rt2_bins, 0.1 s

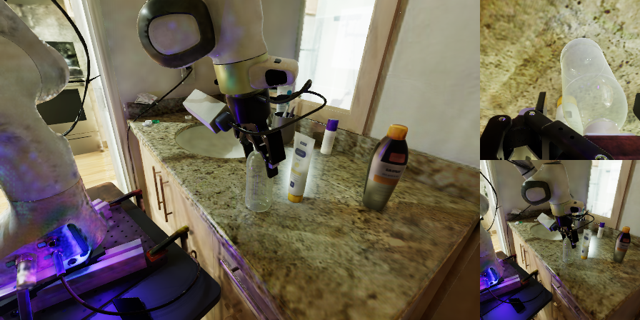R 323 -254 104, 23 -8 -97, 34 94 0, 88. Camera -17 -506 327, 66 61 -45, 68 -73 2

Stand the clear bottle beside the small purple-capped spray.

0 128 128 128 128 128 128 0
